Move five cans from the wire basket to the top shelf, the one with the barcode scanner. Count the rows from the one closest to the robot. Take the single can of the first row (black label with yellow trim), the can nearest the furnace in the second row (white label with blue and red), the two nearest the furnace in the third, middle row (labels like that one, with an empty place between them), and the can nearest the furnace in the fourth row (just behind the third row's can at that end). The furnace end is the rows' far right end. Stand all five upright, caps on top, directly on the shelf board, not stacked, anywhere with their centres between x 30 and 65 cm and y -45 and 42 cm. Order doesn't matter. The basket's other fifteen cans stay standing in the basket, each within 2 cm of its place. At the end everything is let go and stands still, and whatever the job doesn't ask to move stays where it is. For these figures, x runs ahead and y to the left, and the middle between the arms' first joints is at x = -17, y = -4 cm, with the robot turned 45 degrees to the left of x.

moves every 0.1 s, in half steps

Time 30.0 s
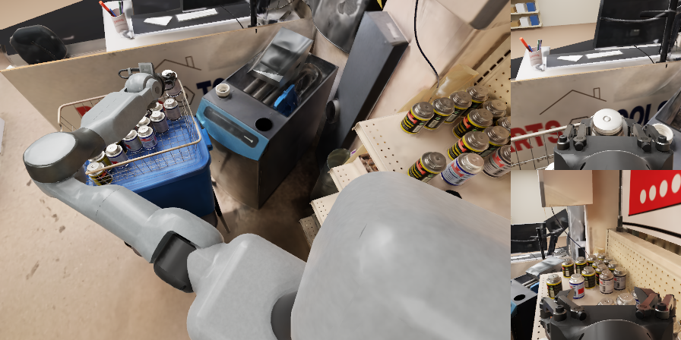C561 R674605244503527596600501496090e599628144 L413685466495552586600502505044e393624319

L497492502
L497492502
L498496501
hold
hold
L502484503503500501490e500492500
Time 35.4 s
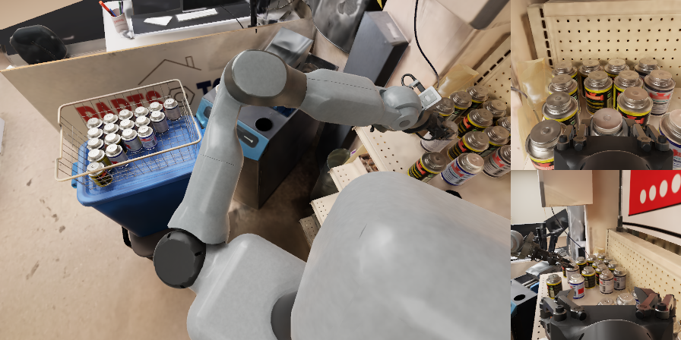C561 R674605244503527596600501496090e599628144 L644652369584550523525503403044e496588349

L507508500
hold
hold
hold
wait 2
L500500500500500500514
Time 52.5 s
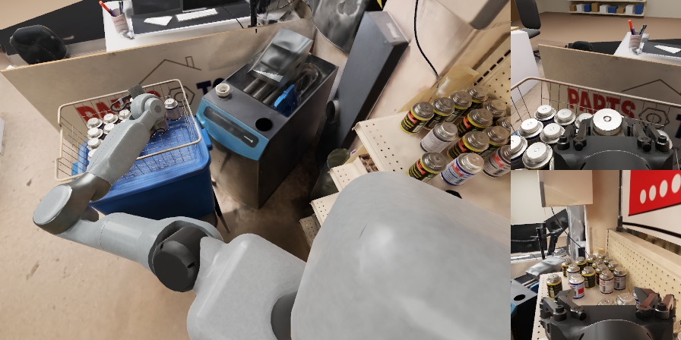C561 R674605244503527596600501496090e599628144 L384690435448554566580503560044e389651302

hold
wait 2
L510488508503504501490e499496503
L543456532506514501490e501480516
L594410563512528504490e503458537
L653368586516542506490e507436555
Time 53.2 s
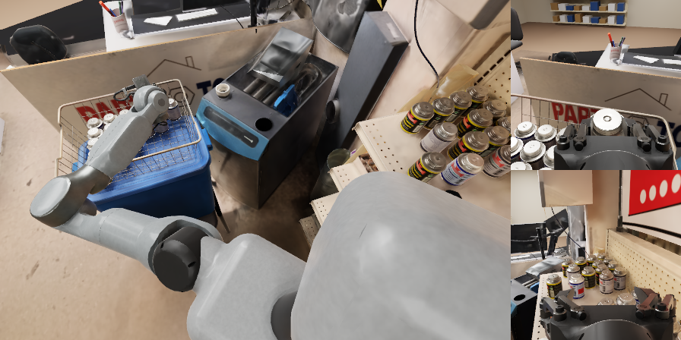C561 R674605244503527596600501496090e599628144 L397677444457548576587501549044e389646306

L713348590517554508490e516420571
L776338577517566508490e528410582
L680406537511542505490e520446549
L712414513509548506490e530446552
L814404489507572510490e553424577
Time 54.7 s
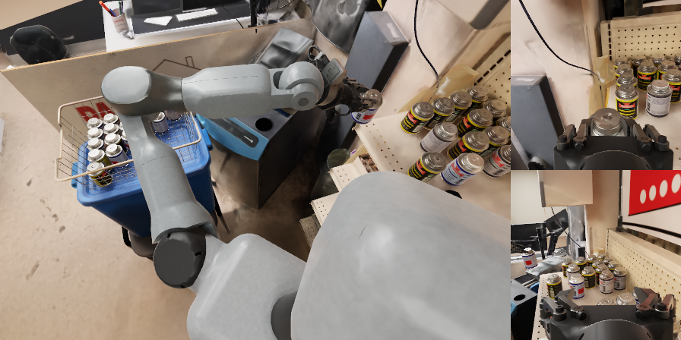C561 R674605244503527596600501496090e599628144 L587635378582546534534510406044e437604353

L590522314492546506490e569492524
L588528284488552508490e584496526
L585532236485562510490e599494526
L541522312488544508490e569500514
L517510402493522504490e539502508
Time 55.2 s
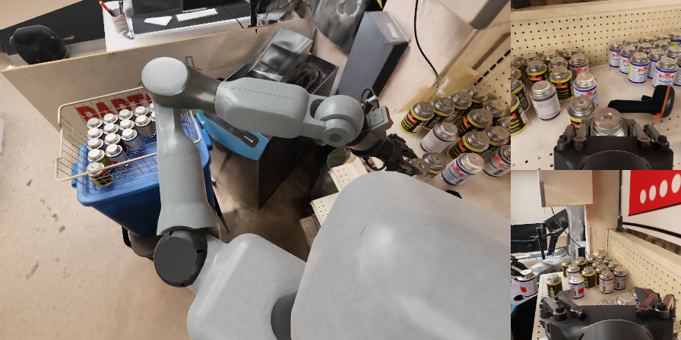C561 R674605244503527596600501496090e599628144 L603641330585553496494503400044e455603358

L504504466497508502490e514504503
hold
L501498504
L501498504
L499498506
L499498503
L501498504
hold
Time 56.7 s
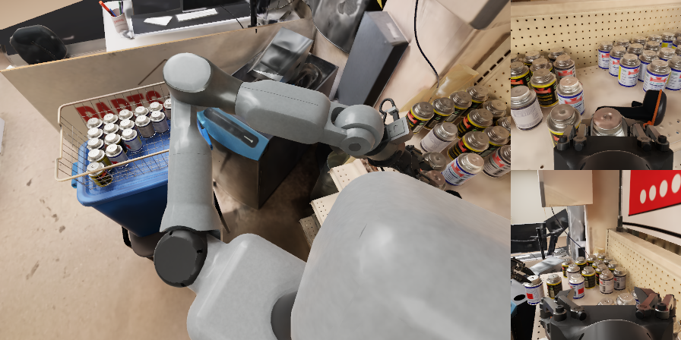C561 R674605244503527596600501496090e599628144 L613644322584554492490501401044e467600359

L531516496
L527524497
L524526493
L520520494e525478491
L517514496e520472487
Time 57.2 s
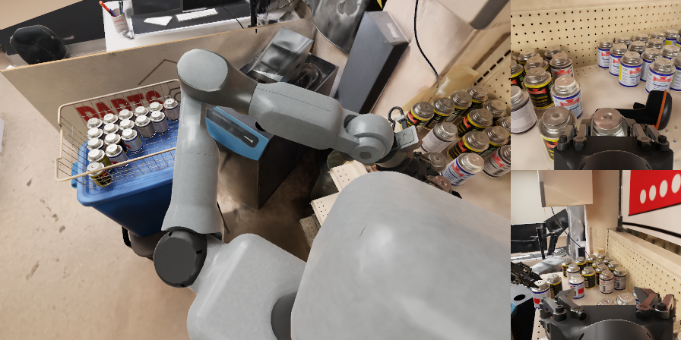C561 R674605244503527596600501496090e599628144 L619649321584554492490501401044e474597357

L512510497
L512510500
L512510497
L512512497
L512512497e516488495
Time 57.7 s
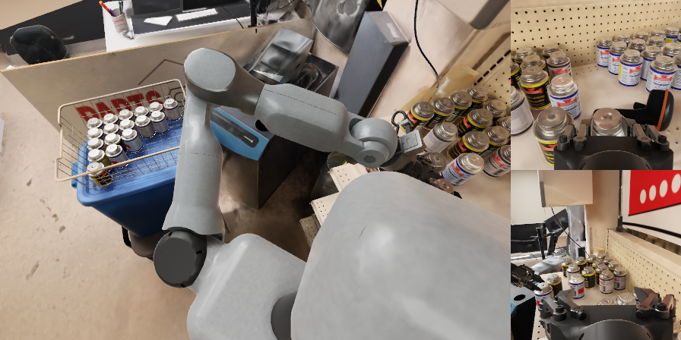C561 R674605244503527596600501496090e599628144 L622651320584554492490501401044e477595356

L509508499e510488493
hold
hold
hold
hold
L502498499502500499515
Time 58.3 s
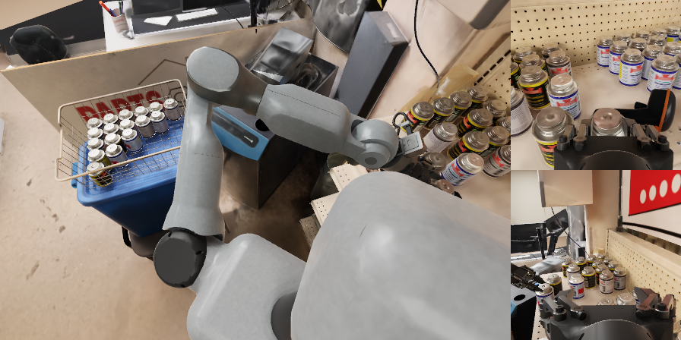C561 R674605244503527596600501496090e599628144 L623652320584554493490502401045e478594356

L500498500502500499515
L499502498500500500512
L497508499
L497506499
L497504499
L497504499
L468464502
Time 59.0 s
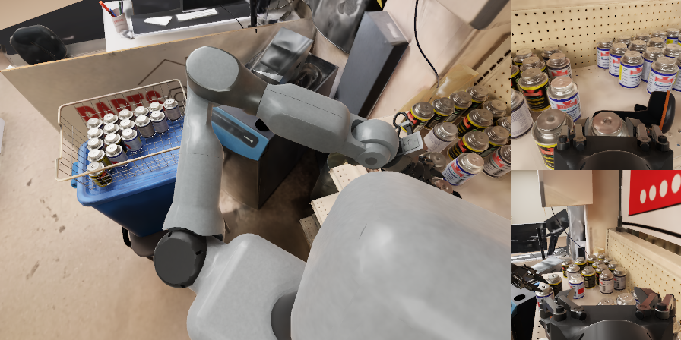C561 R674605244503527596600501496090e599628144 L622651320584554493490502400057e477593356

L440424506
L462434504
L489478495e486484493
L497504495e499490496
hold
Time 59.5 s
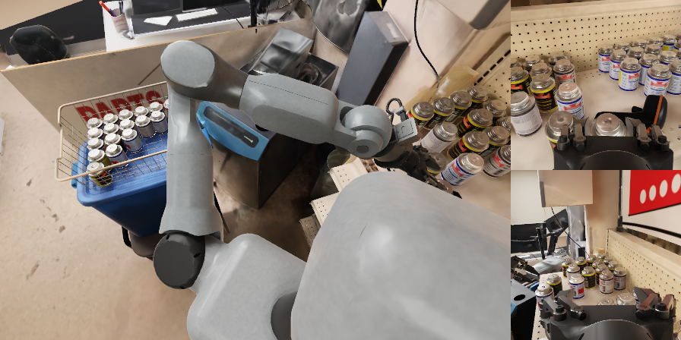C561 R674605244503527596600501496090e599628144 L615642322584553493491502400057e469589354

L501498497
L501498494
L501498497
L501498497
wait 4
L499498510500496500500e496502501
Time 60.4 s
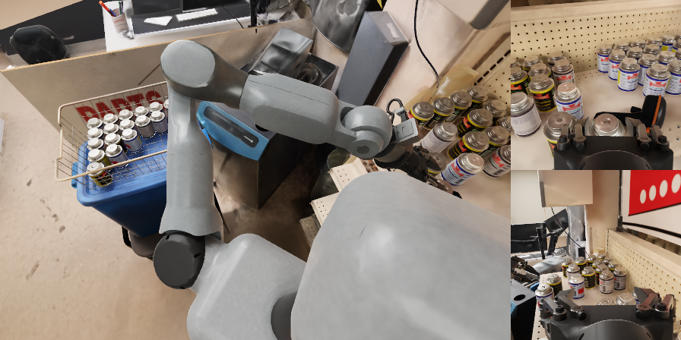C561 R674605244503527596600501496090e599628144 L615642321584553493491502400057e468590354

L496494541498490497500e482512505
L486488584493480493500e462526511
L473488633489466491500e441542515
L458492672488456489500e426554515
L432502703485448488500e413564510
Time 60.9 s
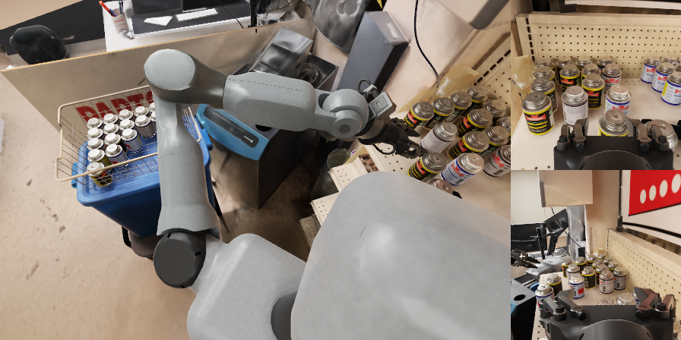C561 R674605244503527596600501496090e599628144 L608639351587547513517494402057e455598356

L398520730482440488500e398572502
L358540749481432489500e386578491
L312566753480426494500e379580477
L266592745477420498500e375580460
L352562638486452500500e426548472
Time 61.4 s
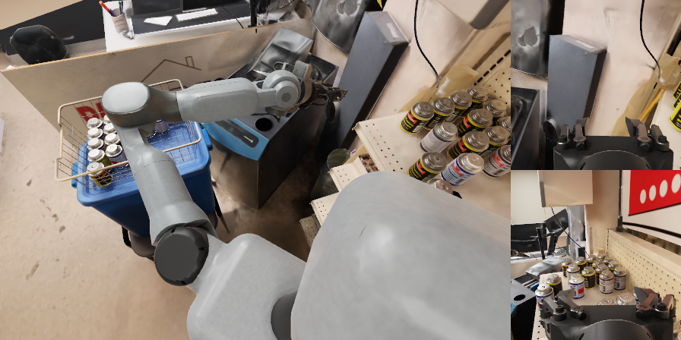C561 R674605244503527596600501496090e599628144 L566653411568547555570478432057e427617351

L324574621487452502500e426544460
L229608645482430505500e397556434
L286592608484446505500e423540448
L284588568484450505500e434532443
L187616563481428510500e411536412
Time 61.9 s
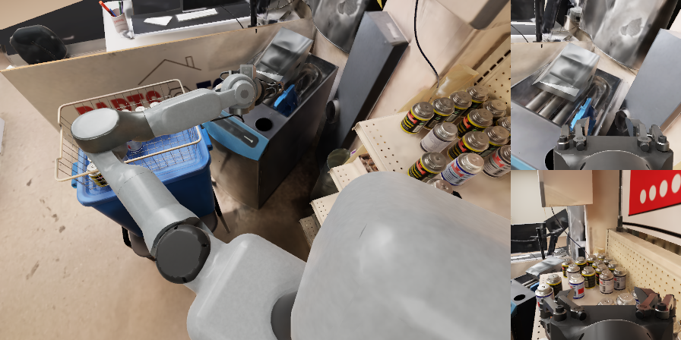C561 R674605244503527596600501496090e599628144 L509675438532558575595475479057e408626338

L255594542485446510500e433526431
L270582503485452510500e445516431
L185596473481434515500e432514401
L256576474484450513500e449508423
L287556449487456513500e463500429
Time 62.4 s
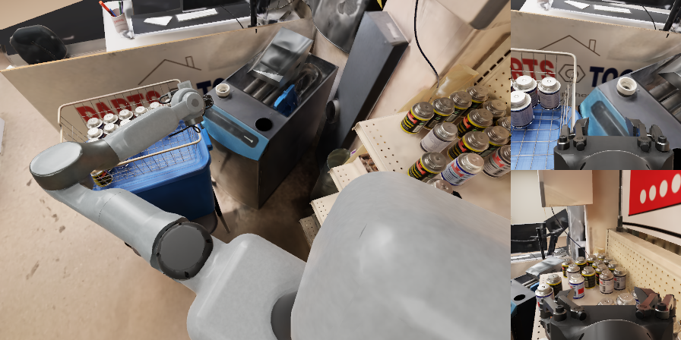C561 R674605244503527596600501496090e599628144 L448696438491570571595485526057e393631319

L227558409483442518500e456496404
L288550426487456513500e468496426
L327532420489462512500e477492436
L291526384486454514500e476486420
L265522358485448517500e475480404
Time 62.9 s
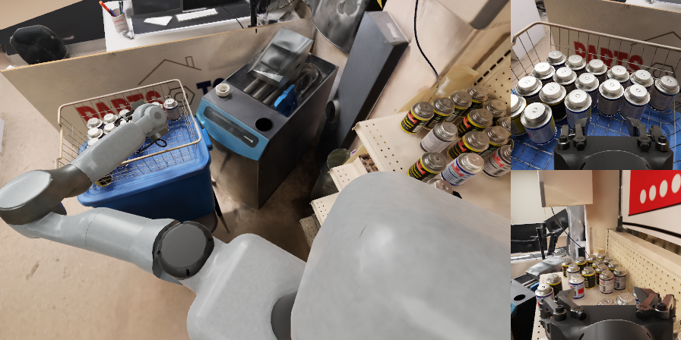C561 R674605244503527596600501496090e599628144 L387706412452573548574504567057e384629297

L325506380488458515500e484482429
L385500408491470511500e491486451
L429498444494484506500e496490469
L470498477498494501500e497494485
L491500494
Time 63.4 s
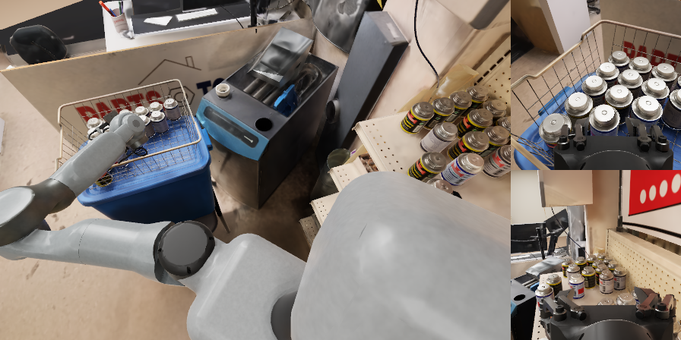C561 R674605244503527596600501496090e599628144 L365706396440572535560512579057e382626287

L496500498
L495500496
L495500496
L495500496
L496500498
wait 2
L481524508
L466548518
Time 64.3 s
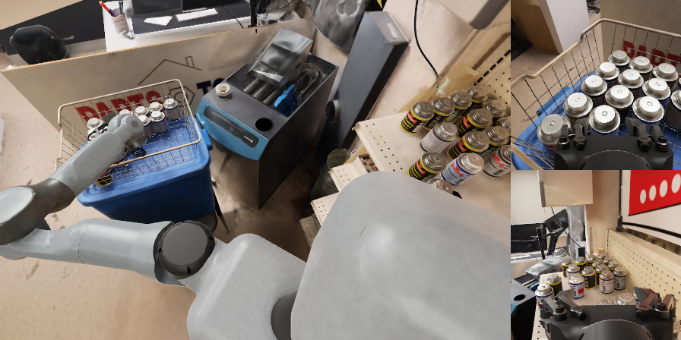C561 R674605244503527596600501496090e599628144 L363710397441573535560511579057e382627288

L459554518
L470536513e502528513
L477530508e501530509
L485532510
L483530511
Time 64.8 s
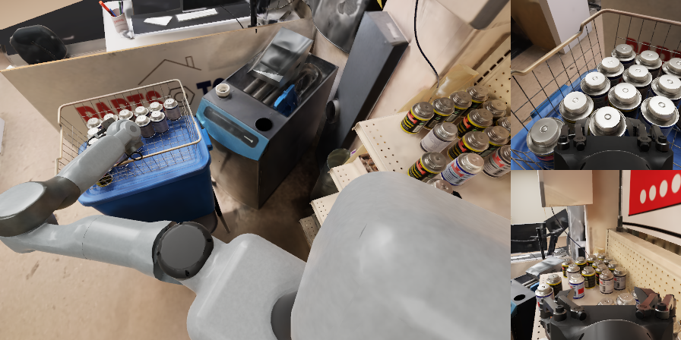C561 R674605244503527596600501496090e599628144 L356719400440573534560512579057e383630292

L486524512
L488518508
L492516506
L493514504
L496514505e501510504
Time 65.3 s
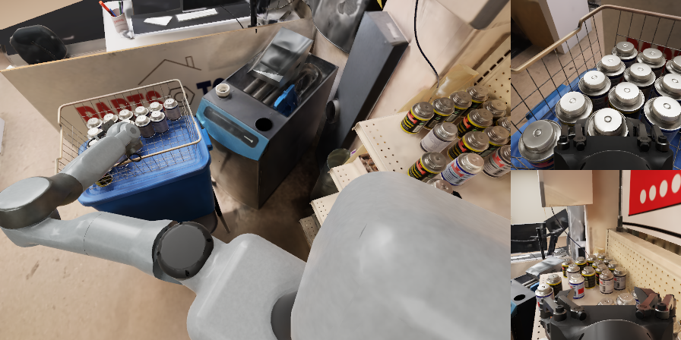C561 R674605244503527596600501496090e599628144 L353724401440572534560512579057e384630295

L496512505e501510504
L496512508
L497508507
L499502503
L502500503
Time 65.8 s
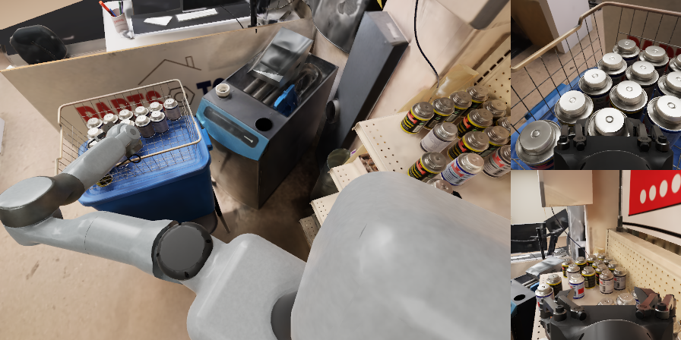C561 R674605244503527596600501496090e599628144 L352726402440572534560513579057e384631296

L503500505
L503500505
L503500505
L502498503
L501500502
hold
L500500500500500500472
L500500500500500500472
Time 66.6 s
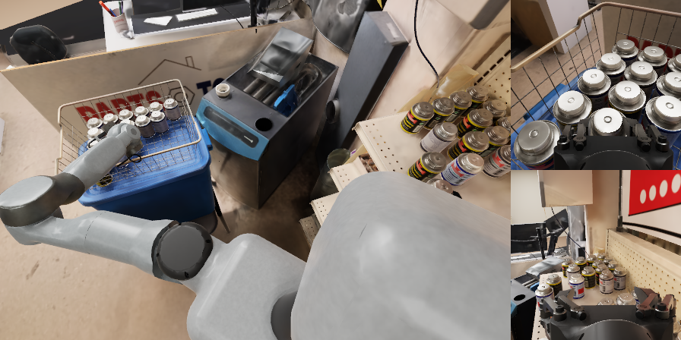C561 R674605244503527596600501496090e599628144 L352726402440572534560512579049e384631296

L500500500500500500481
L500500500500500500486
L500500500500500500486
L500500500500500500486
L504472502
L508444504
L510410515
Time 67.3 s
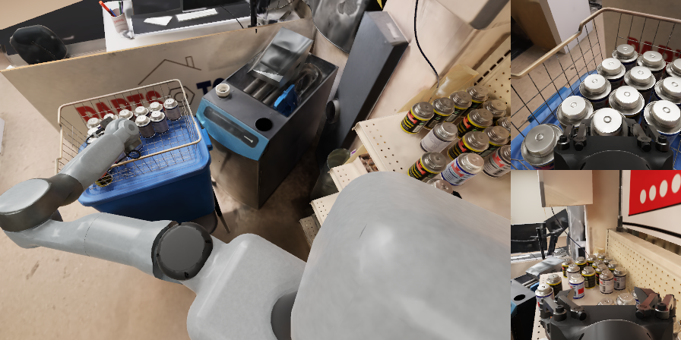C561 R674605244503527596600501496090e599628144 L353719402440573533560513579044e384632294

L509394518
L504386521
L502386521
L508388519520500501490
L513388520535500503490
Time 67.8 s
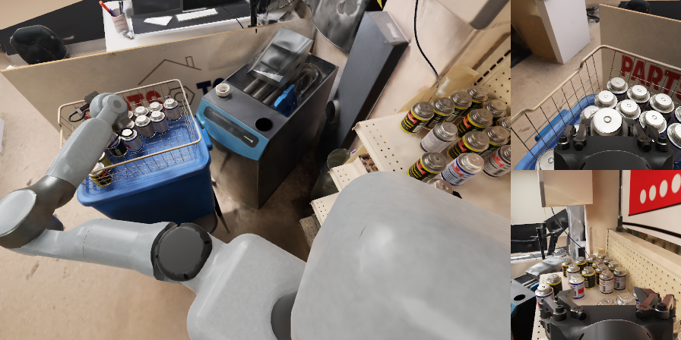C561 R674605244503527596600501496090e599628144 L355692406439569539560507580044e383633289

L510434508523502502490
L508476504508502502490
L501494502
L498496501
L497496499
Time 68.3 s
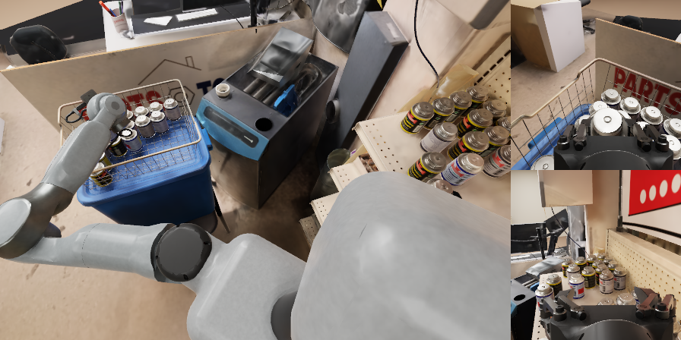C561 R674605244503527596600501496090e599628144 L356687407439566544560502580044e382634285

L497494499
L498496501
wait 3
L509498511502502499490e501500504
L535496539503512498490e502500521
L580492581507524496490e507502543
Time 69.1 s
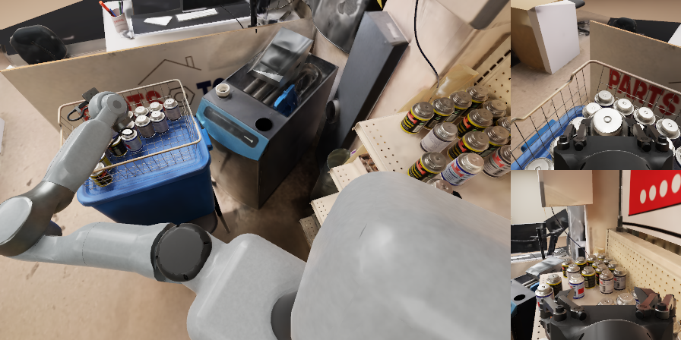C561 R674605244503527596600501496090e599628144 L358686410441566547562501578044e382634286

L626486618508536494490e511502567
L667480641511546495490e517498584
L709468654514554493490e526494598
L754456653516564492490e537490610
L794440641516570492490e548482617
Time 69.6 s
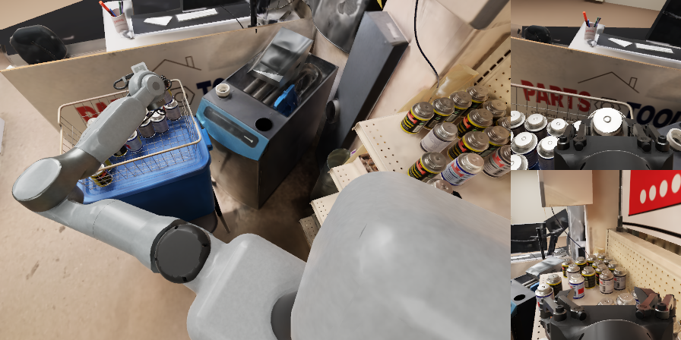C561 R674605244503527596600501496090e599628144 L414677449478560577592487536044e390632311

L827428615516574492490e563474621
L699452558509544496490e540484572
L711446536511546498490e549476571
L796428523513568498490e575460592
L747436507509554496490e560468573
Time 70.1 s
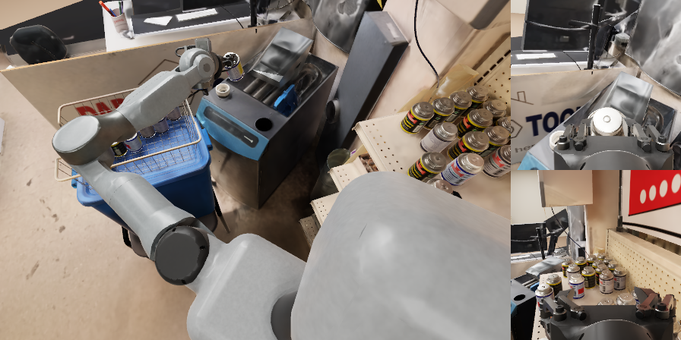C561 R674605244503527596600501496090e599628144 L478663463522552583597483485044e403626333

L728436479509550499490e566464564
L782432448509566503490e593448575
L739436445507554500490e575456559
L709442425508550502490e576454546
L741452386508564509490e600440549
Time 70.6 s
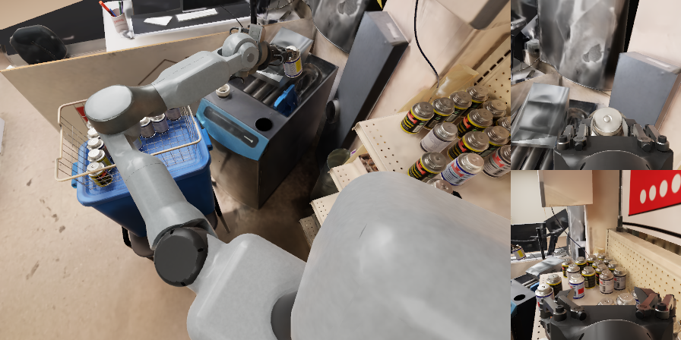C561 R674605244503527596600501496090e599628144 L543647447561547564576488436044e423615349

L701452394505552504490e582452537
L665458387506546506490e579450525
L680474355506556513490e601438522
L653474368503546508490e583452517
L615480376504540509490e574454506
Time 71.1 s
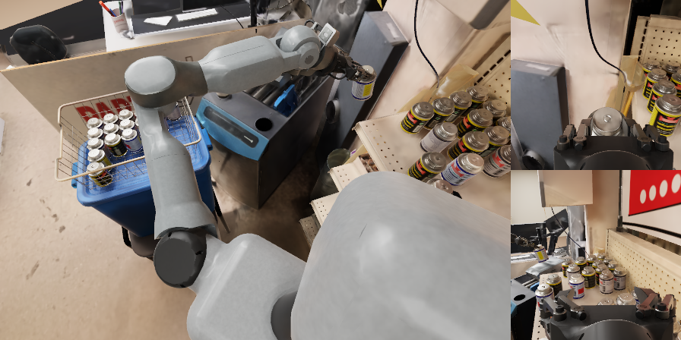C561 R674605244503527596600501496090e599628144 L588639413581550532539495408044e448601356

L616496356504546517490e591444500
L644494297503558519490e614434494
L603502326505548518490e598442486
L565510373505536518490e577454483
L545510394503530515490e564464481
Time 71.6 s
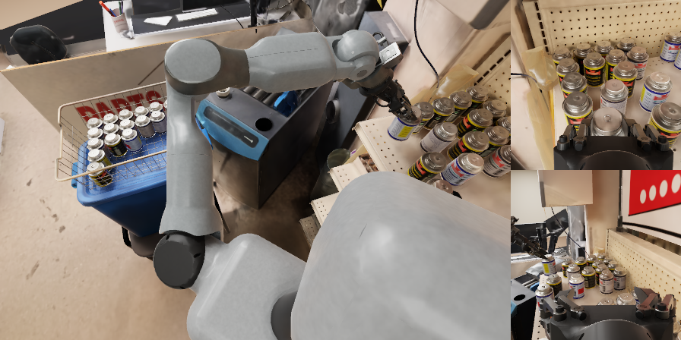C561 R674605244503527596600501496090e599628144 L612641373578562501500501400044e468589354

L531506424502520511490e545474485
L516504463502510506490e525484491
L505498489e509492496
L501496504
L501494504
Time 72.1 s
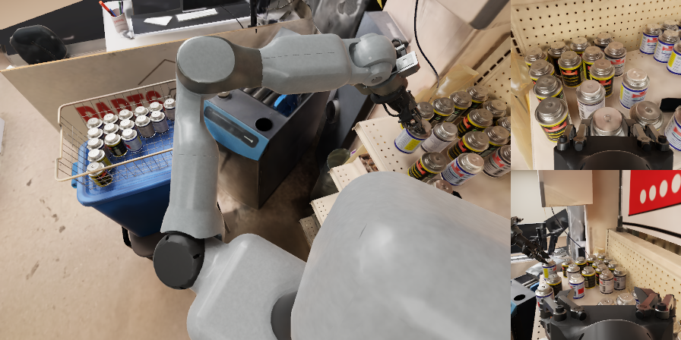C561 R674605244503527596600501496090e599628144 L616642363575566493490502401044e475586352

L501494502
L501496502
L499496503
L499496503
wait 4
L506516501
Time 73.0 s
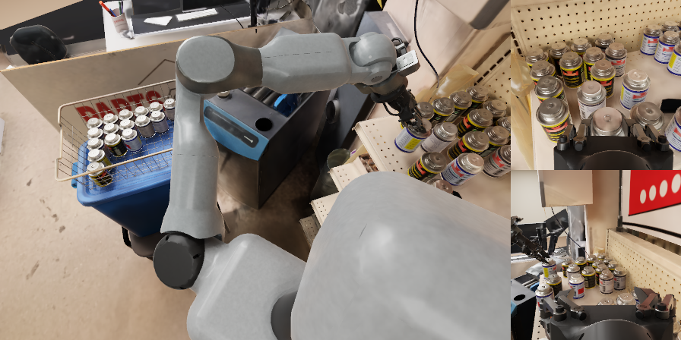C561 R674605244503527596600501496090e599628144 L617642363575566494490502401044e475585352

L509530503
L509538503e518488491
L507532500e519478485
L504520502
L504518502
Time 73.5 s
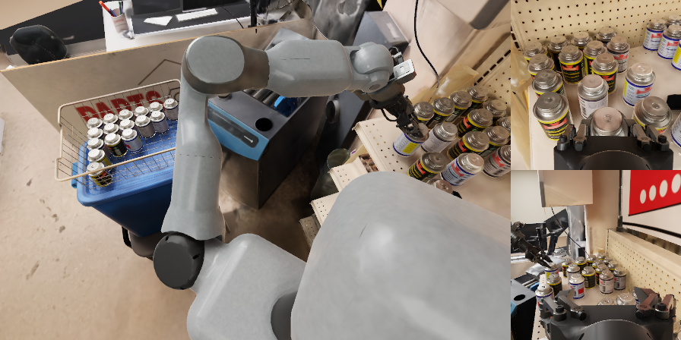C561 R674605244503527596600501496090e599628144 L618648364575566493490501400044e478584350

L504518499
L504520499e513488491
L506518501e514484488
L503514501
L503508501
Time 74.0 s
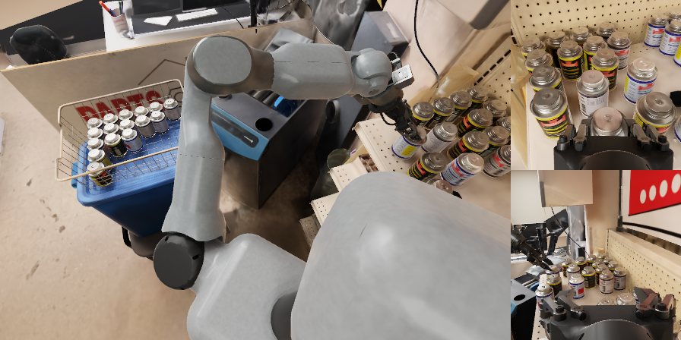C561 R674605244503527596600501496090e599628144 L619652364575566494490501401044e480583349

hold
hold
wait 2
L500502500500500500514
L500500500500500500514
L500500500500500500511
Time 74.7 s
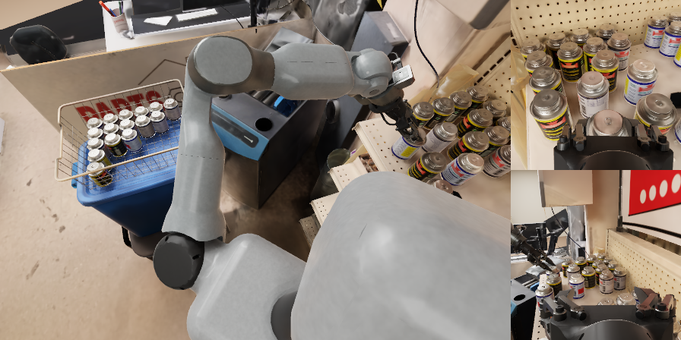C561 R674605244503527596600501496090e599628144 L620652364575566494490502401055e480582349

L497504499
L497504499
L497504499
hold
L468464502
L438424505
L458436509
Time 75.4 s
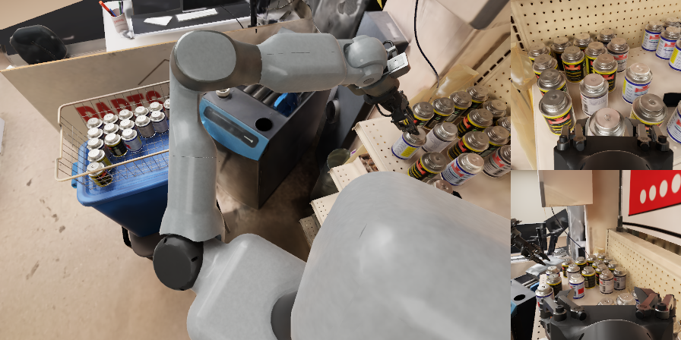C561 R674605244503527596600501496090e599628144 L613643365575565494491502400056e474579348

L488482500e491482487
L498508494e506490494
hold
hold
hold
L498502501e499498498
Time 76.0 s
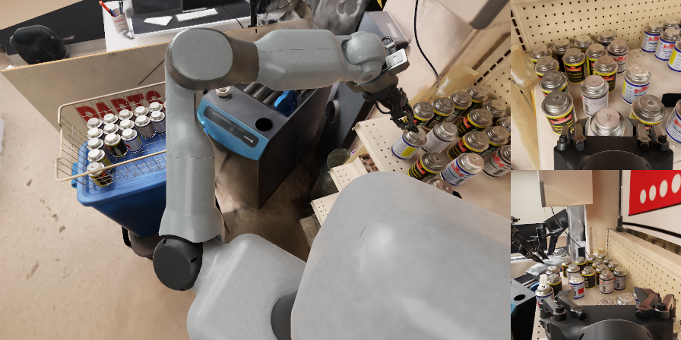C561 R674605244503527596600501496090e599628144 L612642365575566494490502400056e473577347

L490508514501496502500e498496497
L477514534502492503500e492494496
L462522551502488506500e487490494
L446526571500484507500e480488492
L432530586501482509500e476486489
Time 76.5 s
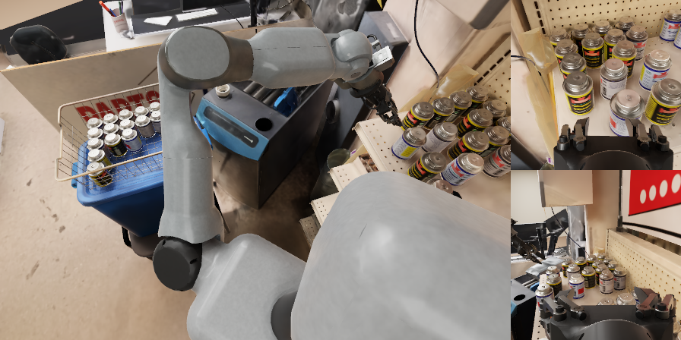C561 R674605244503527596600501496090e599628144 L605647374572569500498502400056e471575345

L416534598501478509500e472484487
L400534609501472509500e467484486
L381536617502470511500e463482484
L364536621502468511500e463482481
L345536621499466510500e460482479
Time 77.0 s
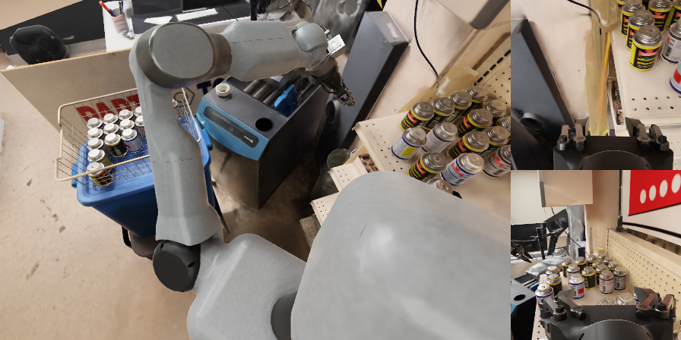C561 R674605244503527596600501496090e599628144 L574657405563576519524504403056e462570341

L325534620499462510500e457482478
L309530617499460510500e455482475
L293528608498458508500e454484473
L278528596499456506500e451486473
L264526581499454506500e450488471
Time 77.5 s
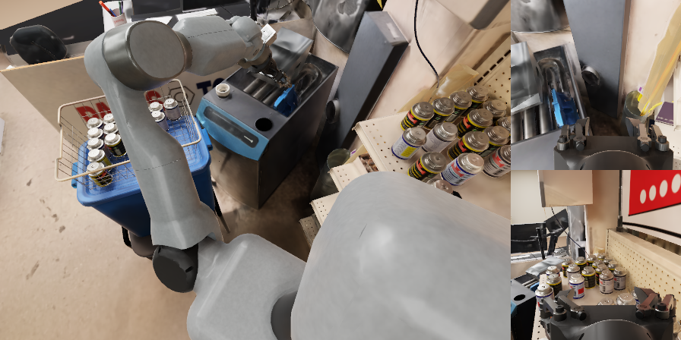C561 R674605244503527596600501496090e599628144 L529664430549579537554506416056e451567335

L252528563497452507500e450490471
L245528546496452505500e450492471
L244530525495452503500e451494470
L244532504495452503500e451496470
L247534483497452502500e450498468
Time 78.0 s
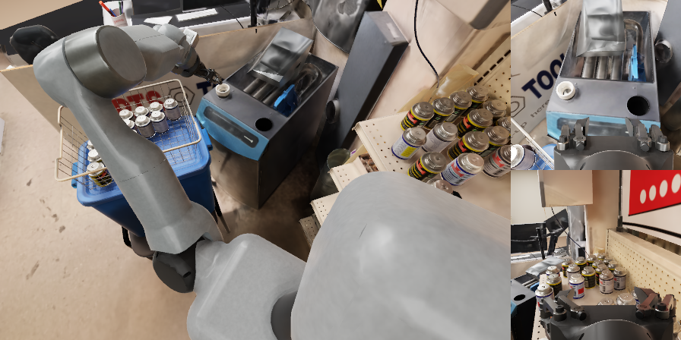C561 R674605244503527596600501496090e599628144 L458671440524583551586506450056e438565327

L252538462496452501500e451502470
L261542442493454500500e452504471
L274544426493456500500e455506472
L290544414493456500500e458508473
L306546403493458500500e459508474
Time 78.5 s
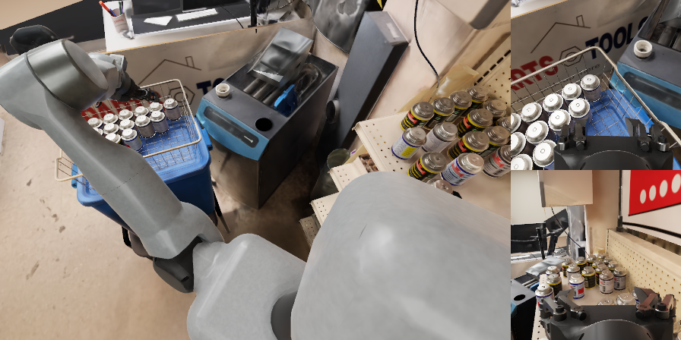C561 R674605244503527596600501496090e599628144 L401682423503586552599504487056e427566320

L321548393493462500500e462510475
L339548386493464500500e463512477
L359546384494466499500e467512479
L377544387494468499500e471512481
L394542390493472500500e472512483
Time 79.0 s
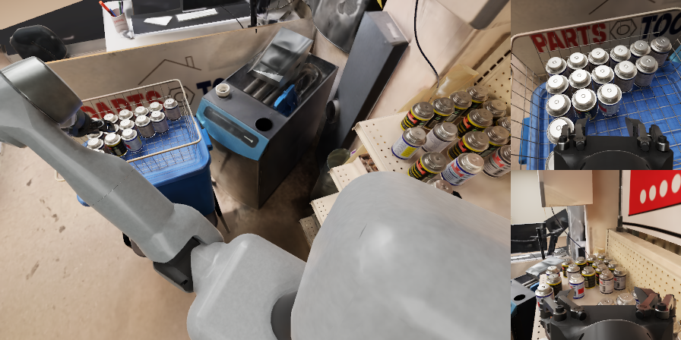C561 R674605244503527596600501496090e599628144 L363693395488588545598504518056e418569314

L412536400493476500500e476512485
L426532410494478499500e480510487
L442528423494482499500e482510490
L456524438496486501500e486508493
L470516455497490499500e491506494
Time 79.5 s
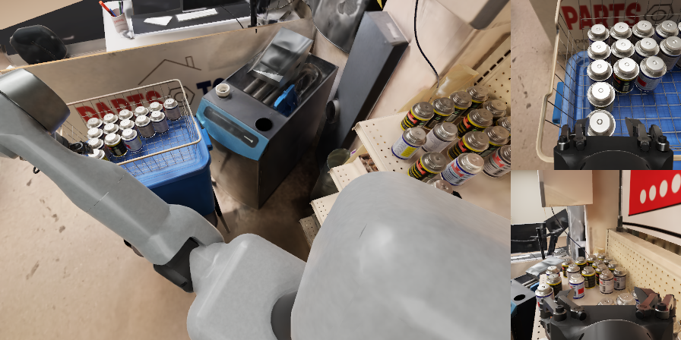C561 R674605244503527596600501496090e599628144 L348699376481590539594506533056e414571311

L484512472499494498500e493504497
L493506490e497502499
hold
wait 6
L497530507
L492558513
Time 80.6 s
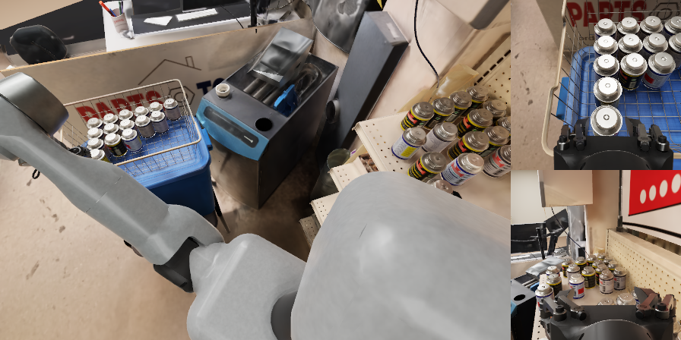C561 R674605244503527596600501496090e599628144 L345702374481590538594505535056e412573312

L493568514501500502500
L492540513
L496530508
L494530509
L496534505
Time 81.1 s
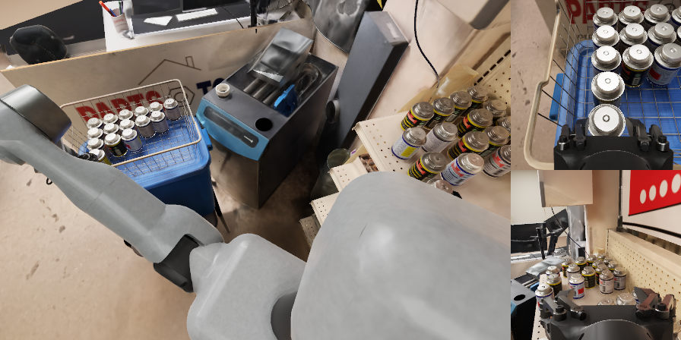C561 R674605244503527596600501496090e599628144 L344716376480590539594505535056e406582315

L496526505
L496518505
L496516505
L496514505
L497514502
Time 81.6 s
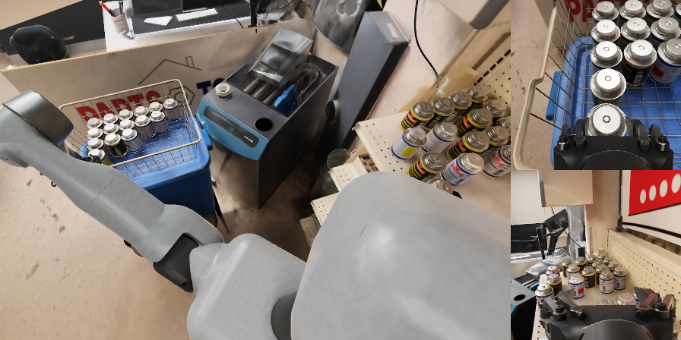C561 R674605244503527596600501496090e599628144 L344720377480590539594505535056e405585316

L497514502
L497514502
L498508501
hold
hold
hold
